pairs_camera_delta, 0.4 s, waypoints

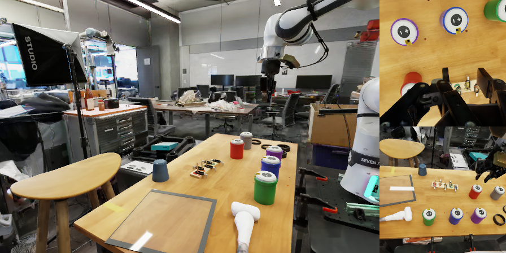R 337 -117 849, -8 99 12, -64 4 -77, 36. Camera 426, -1 -97 -23

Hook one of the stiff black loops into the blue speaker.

position x=-122 y=+125 z=+41 rotation rx=+3.2 ry=-1.9 rz=-2.9 grip=+1
